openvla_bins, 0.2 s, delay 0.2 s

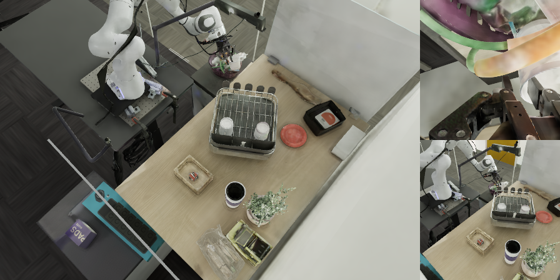R 120 -481 1945, 37 83 41, 89 -44 9, 26. Camera 1687, 1 -45 -90

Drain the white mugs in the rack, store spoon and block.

128 128 128 128 128 128 0
